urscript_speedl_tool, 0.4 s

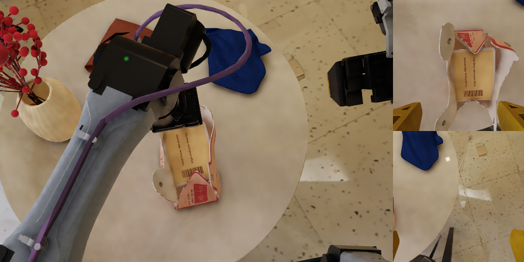R 258 506 276, -8 88 46, 98 -1 18, 93. L -53 595 248, 0 98 21, 99 -4 16, 61. Camera 818, 0 94 35, 100 0 0

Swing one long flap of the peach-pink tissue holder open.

speedl(in_tool([0.000, 0.000, 0.000, 0.00, 0.00, 0.00]), a=5) # right
rq_move(0) # right
speedl(in_tool([0.002, 0.063, 0.022, 0.01, -0.06, -0.01]), a=5) # left
rq_move(95) # left
